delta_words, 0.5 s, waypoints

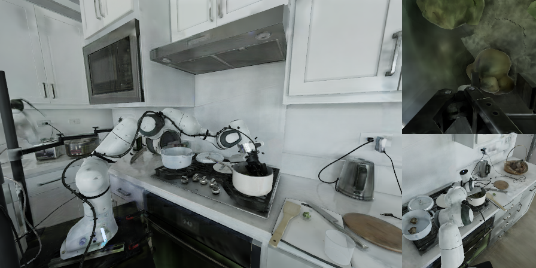R 317 377 740, 36 90 -24, -32 36 87, 44. Camera 459, 0 16 99, 100 1 0

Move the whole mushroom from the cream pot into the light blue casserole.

R right 0 tipaway 0 close 7
